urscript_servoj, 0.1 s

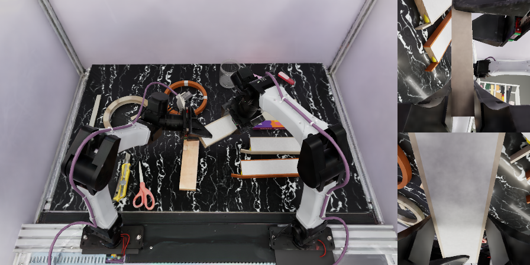R joints 26 107 94 -61 0 84, 355 -86 144, 26 12 -96, -80 -52 -28, 64. L joints -25 104 56 19 58 -55, 305 -4 152, 8 -96 -26, -17 -27 95, 22. Camera -174 7 949, 52 2 -85, 1 -100 -2
servoj([0.4605, 1.8702, 1.6420, -1.0608, 0.0043, 1.4644]) # right
rq_move(67) # right
servoj([-0.4296, 1.8129, 0.9780, 0.3366, 1.0123, -0.9545]) # left
rq_move(190) # left

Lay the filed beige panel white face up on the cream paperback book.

servoj([0.4605, 1.8705, 1.6460, -1.0647, 0.0043, 1.4644]) # right
rq_move(188) # right
servoj([-0.4295, 1.8104, 0.9795, 0.3325, 1.0123, -0.9545]) # left
rq_move(75) # left
